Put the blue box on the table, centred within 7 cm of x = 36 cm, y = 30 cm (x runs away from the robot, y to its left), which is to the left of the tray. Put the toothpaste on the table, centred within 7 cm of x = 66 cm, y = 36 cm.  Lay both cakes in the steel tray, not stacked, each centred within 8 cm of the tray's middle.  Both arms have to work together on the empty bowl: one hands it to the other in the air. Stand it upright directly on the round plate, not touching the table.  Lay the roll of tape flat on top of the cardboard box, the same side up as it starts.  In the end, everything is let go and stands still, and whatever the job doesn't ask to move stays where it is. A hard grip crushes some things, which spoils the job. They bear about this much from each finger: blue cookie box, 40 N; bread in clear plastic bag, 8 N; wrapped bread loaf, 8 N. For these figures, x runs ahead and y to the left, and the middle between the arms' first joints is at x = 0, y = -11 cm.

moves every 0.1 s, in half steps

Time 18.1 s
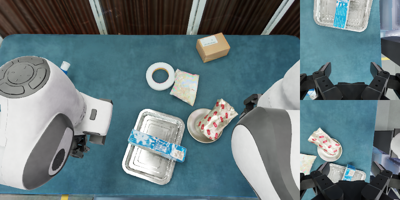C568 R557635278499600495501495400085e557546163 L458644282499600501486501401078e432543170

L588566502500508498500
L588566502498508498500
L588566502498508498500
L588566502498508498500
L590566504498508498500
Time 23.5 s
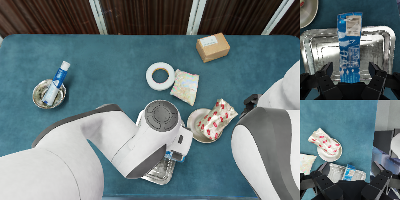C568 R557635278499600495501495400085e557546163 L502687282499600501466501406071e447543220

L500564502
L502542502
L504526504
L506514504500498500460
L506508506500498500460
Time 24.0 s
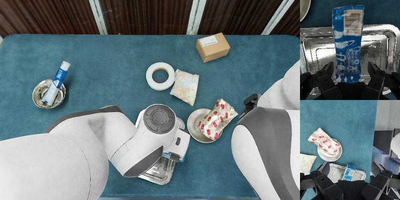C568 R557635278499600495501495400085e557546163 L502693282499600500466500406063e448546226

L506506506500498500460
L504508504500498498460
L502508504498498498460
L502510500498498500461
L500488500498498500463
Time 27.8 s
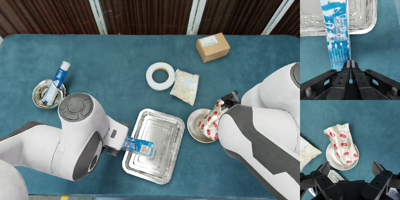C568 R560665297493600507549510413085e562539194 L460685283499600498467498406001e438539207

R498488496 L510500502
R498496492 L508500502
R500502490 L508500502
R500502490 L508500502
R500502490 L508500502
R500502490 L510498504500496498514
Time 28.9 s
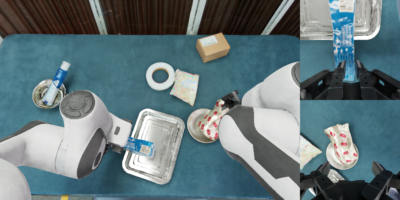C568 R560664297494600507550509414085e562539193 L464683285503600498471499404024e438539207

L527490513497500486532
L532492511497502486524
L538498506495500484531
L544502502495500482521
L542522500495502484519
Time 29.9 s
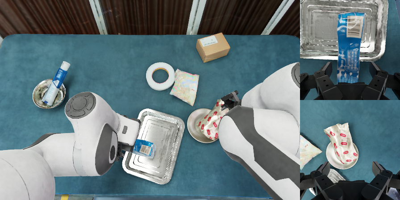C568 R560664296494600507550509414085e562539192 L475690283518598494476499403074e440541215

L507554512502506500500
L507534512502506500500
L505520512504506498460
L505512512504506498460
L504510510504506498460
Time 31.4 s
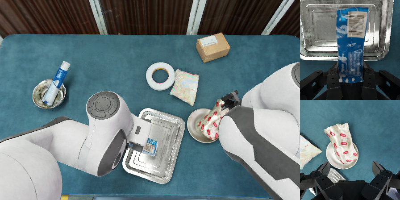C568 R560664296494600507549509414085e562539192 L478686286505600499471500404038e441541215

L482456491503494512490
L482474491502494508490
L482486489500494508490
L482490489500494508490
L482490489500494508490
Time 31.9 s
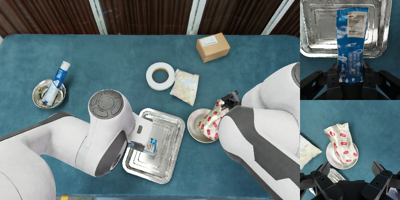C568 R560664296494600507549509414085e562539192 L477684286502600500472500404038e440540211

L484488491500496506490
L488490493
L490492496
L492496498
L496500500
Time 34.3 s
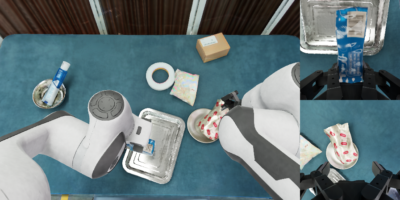C568 R560664296494600507549509414085e562539192 L476682285500600500473500404038e439540209

hold
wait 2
R501516512502494500500 L476502501
R503532520504486502500 L454504500
R505552532504478502500 L428506501
R504568538504472504500 L408510496
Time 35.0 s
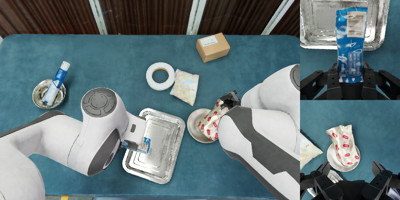C568 R561667299493599509555511417085e562539197 L470683286500600499473499404038e438540210

R504576544504470504500 L400508494
R504580548504470504500 L398506492
R504574548504472504500 L400502490
R504568546504474504500 L400500490506502498490
R502548536502482502500 L402498490506502498490
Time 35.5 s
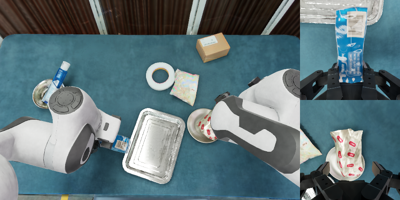C568 R562679305489599510569515429085e560540213 L453685287500600498474498403038e435540210

R503528526502490500500 L402498490506502500490
R499512518 L402500490
R497504512 L404500490
R496500508 L404500490
R496500506 L406500490
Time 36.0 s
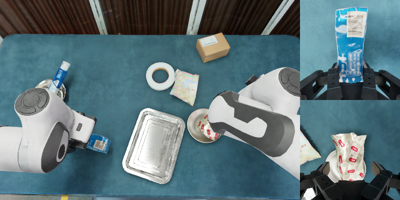C568 R562682307489599510571515431085e558541218 L435686287500600498474498403038e432540210

R496500504 L406502490
L408504490
L408506490504504500490
L408508492
L408510492
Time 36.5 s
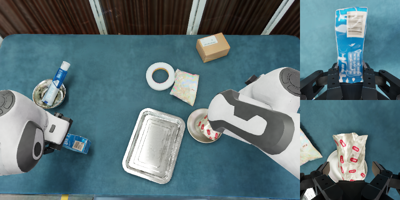C568 R562682308489599511571515431085e558541218 L417687286500600499473499404038e428540210

L408510496
L408510500
L406510504
L406512506
L406514506
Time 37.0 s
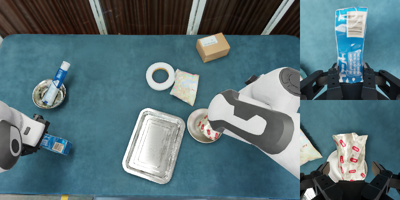C568 R562682308489599511571515431085e558541218 L400688286500600500473500404038e425541213

L422530507
L440546505
L466554507
L486556505
L496540506
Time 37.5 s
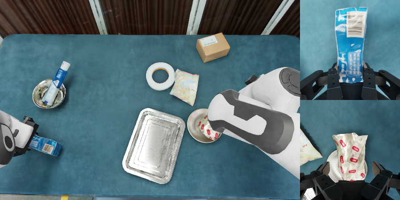C568 R562682308489599511571515431085e558541218 L390695285500600499472499404038e423543222

L502524506
L504510508
L504502508
L506500508504500498524
L506500506504500498524
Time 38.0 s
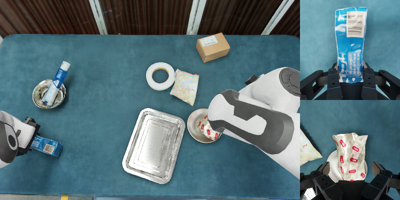C568 R562682308489599511571515431085e558541218 L390697286500600499472499404041e422544226

L506500504502500498524
L502500500500500498517
L500484498500500498508
L500466498
L502446498
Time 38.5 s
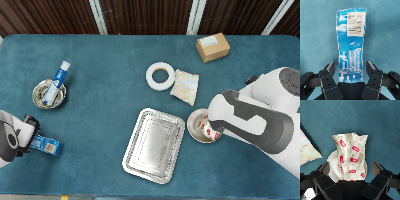C568 R562682308489599511571515431085e558541218 L390696287500600501472501404062e422544224

L504436494
L502432490
L501438486
L503452484
L503462482496494502500
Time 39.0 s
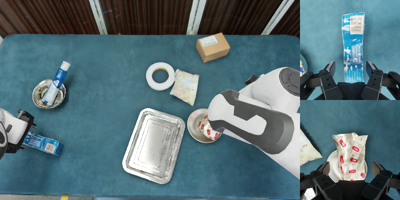C568 R562682308489599511571515431085e558541218 L390687289501600502470502405062e423541216

L505470482496494502500
L505472480494496502500
L505472480494496500500
L503472480496496500500
L501472482496494500500
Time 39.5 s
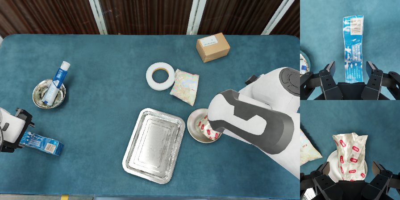C568 R562682308489599511571515431085e558541218 L390683289501600502470502405062e424540212

L501478482496494502500
L501484482496496502500
L503488482494496502500
L503492480494496502500
L503494480494496502500
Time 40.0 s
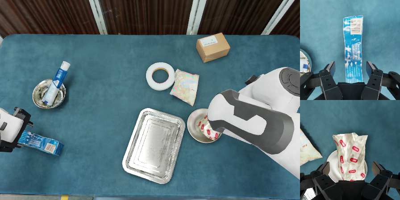C568 R562682308489599511571515431085e558541218 L390682288501600502470502405062e424540210

L503494482496496502500
L503492484496496500500
L503494488
L504496492
L504500496
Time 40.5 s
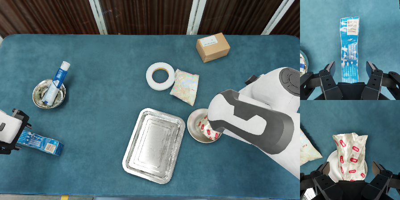C568 R562682308489599511571515431085e558541218 L390681286501600500472500404062e424540208

L506502500
L504504502
L504502504
L502502504
hold
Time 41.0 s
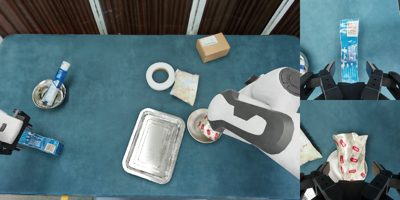C568 R562682308489599511571515431085e558541219 L391681286501600500471500404062e424540207

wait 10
R498522502
R494544504
R494558504498498500500
R496570504
R498570506
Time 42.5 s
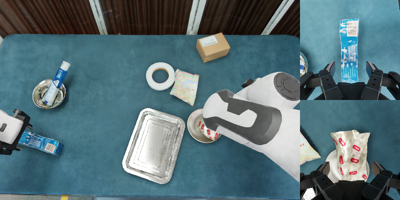C568 R560687307488599510570516430085e556543223 L391681286501600500472500404062e424540208

R499566512
R501562516
R503560516
R505556516
R505554516
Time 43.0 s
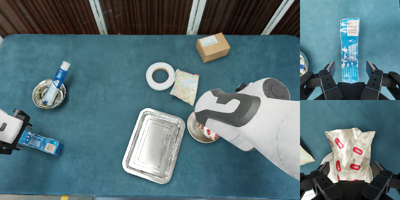C568 R559696308488599510570515430085e553546232 L390681286501600500472500404062e424540208

R505542514
R505530512
R505520512
R506514510
R506512510502498500485
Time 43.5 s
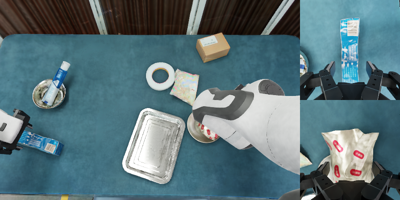C568 R559699308488599509570515431083e552548236 L390681286501600500472500404062e424540208

R506512508502498500485
R506512506500498500489
R504512504
R500512500
R500512498
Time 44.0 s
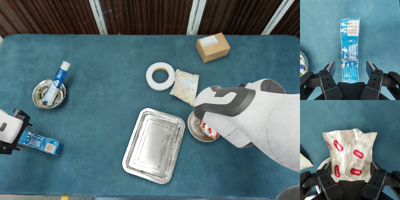C568 R559699310488599511571516431071e552548236 L390681286501600500472500404062e424540208

R500486498
R500462498
R500436496
R496414494
R491424488
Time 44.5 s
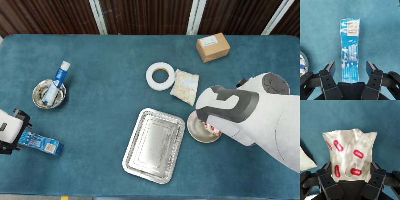C568 R561694312490599511572515432071e553547233 L390681286501600500472500404062e424540208

R489442481498504506500
R489466473496504504500
R489484470494502504500
R491490470494502502500
R491490474494502502500
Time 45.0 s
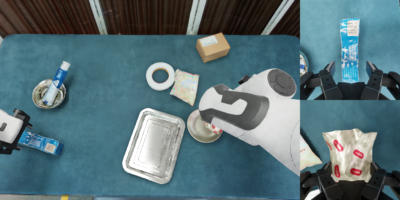C568 R560690312489599511572516432071e555544228 L390681286501600500472500404062e424540208

R493488480
R495488488
R496490494
R500496498
hold
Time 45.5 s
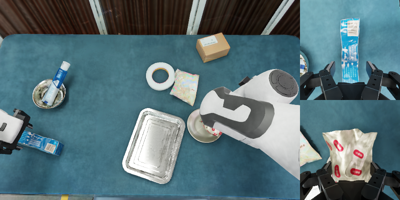C568 R559688309488599510571515431071e555543225 L391681287501600500472500404062e424540208

hold
R502504502
R502504502
R502504502
R502504502
R502504502
R502504502
R502504502
R502504502
R502504504
R500502504
R500500504
R500500506
R500500506
R484500495500508500500 L502498510502492498500
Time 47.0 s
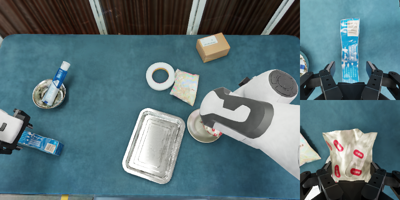C568 R559688309488599509571515431071e555543225 L391681287501600500472500404062e424540208

R471502485500516500500 L505496520502486496500
R447502470498526500500 L510494540504474490500
R430504457496534498500 L513492559505464486500
R420502446498538498500 L515492571503458484500
R417498440498542498500 L517494577501454482500
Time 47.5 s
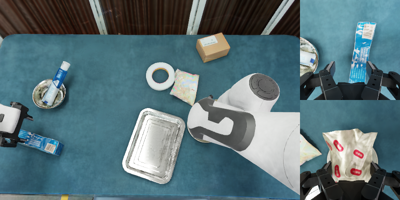C568 R550690305491599507558511420071e553543225 L392679294508599506489507401062e424540211

R417494438500542500500 L519496579499452482500
R421490438500544500500 L521496579499450480500
R421490438500544500500 L523496579499450480500
R423490439500544500500 L523496579499450480500
R423490439500544500500 L523496579499450480500
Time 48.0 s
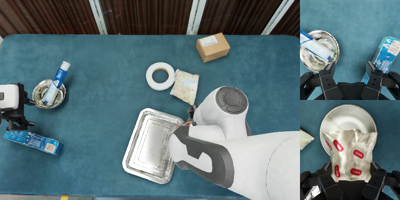C568 R535691295495600505536507407071e551542221 L396677307517598514518511402062e424542218

R423492439500544500500 L522494581499450478500
R423492441500544500500 L522494581499450478500
R423492441500544500500 L522494581499450478500
R423494441500544502500 L522494581499450478500
R425494441500544502500 L524494581501450476500
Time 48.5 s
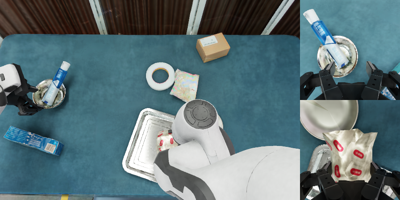C568 R520692286498600504510504401071e549541218 L399676321524594523548510413062e424544225

R427494439498542500500 L524492583501450476500
R427494439498542500500 L524492583501450476500
R427494439496542500500 L522492583501450478500
R429494439496544500500 L520492583501452480500
R433496439494544498500 L517494573501458484500
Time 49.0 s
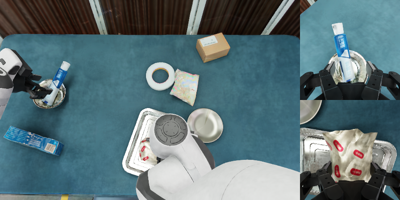C568 R506692277499600503484502401071e545541216 L402674334528590534571504430062e425546231

R432498443494544498500 L515496565501464486500
R448514456494534498500 L510498544500474490500
R459530468496524498500 L507500530498484494500
R479542481496514498500 L503500518498490498500
R490548492498508500500 L503498514498494498500
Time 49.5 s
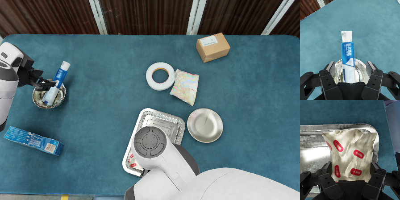C568 R498695270500600500467500405071e542542217 L403674339528588538579501438062e425547234

R492538500 L503498512498494498500
R494524502 L505498512
R494512504 L503498512
R494504506 L504500508
R494500506 L502502504
